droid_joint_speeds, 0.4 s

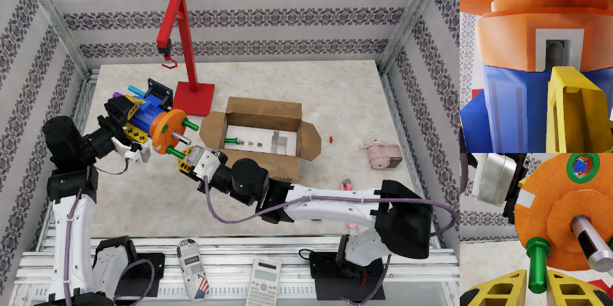R joints 69 85 50 33 10 -16, 196 123 288, 52 86 -2, 82 -49 29, 13. L joints 15 48 47 -10 53 99, 284 228 332, 74 -66 -14, -11 8 -99, 86. Camera -169 3 956, 49 2 -87, 0 -100 -2

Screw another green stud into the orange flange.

[0.01, 0.01, 0.00, 0.00, 0.04, 1.11, 1.00, 0.01, 0.00, 0.00, 0.00, 0.01, 0.00, 0.51]
